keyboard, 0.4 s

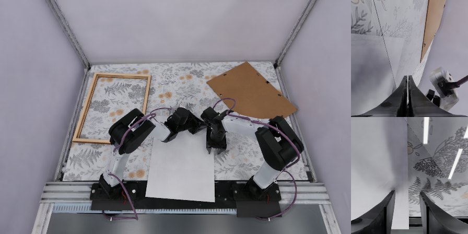R 164 945 344, -1 100 -1, 100 1 -8, 36. L 132 920 472, 75 45 48, 38 -89 24, 0. Camera 959, -2 87 49, 100 2 0

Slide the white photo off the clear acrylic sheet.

R> a2 w1 j1 x36 L> d1 r1
